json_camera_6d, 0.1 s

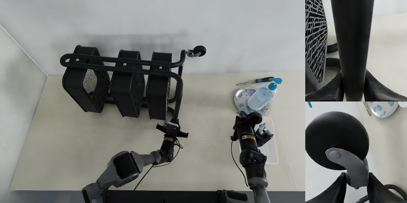R 393 66 828, 18 -62 76, -29 71 65, 28. L 121 106 1008, 29 -63 72, 95 27 -15, 23. Camera 1034, -4 -45 -89
{"right": {"position": [0.393, 0.066, 0.828], "rotation": [0.941, 0.336, 0.047, -0.285, 0.707, 0.647], "gripper": 0.028}, "left": {"position": [0.121, 0.106, 1.008], "rotation": [0.104, -0.725, -0.681, 0.950, 0.274, -0.147], "gripper": 0.023}}

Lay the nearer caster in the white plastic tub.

{"right": {"position": [0.418, 0.084, 0.840], "rotation": [0.889, 0.458, 0.018, -0.388, 0.731, 0.561], "gripper": 0.000}, "left": {"position": [0.115, 0.121, 0.999], "rotation": [0.107, -0.717, -0.689, 0.940, 0.298, -0.164], "gripper": 0.000}}
